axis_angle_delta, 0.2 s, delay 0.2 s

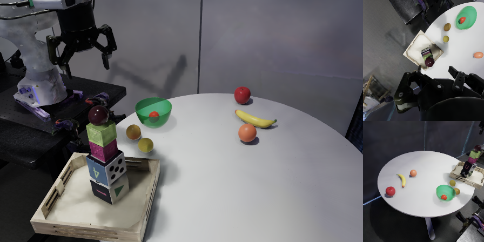R 490 -281 407, 1 2 -100, 56 83 3, 88. Camera 954 -795 721, -32 76 -57, 92 39 0

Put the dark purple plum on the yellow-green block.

position: -1.7 0.6 0.0; rotation: -0.74 0.35 -0.57 1.9
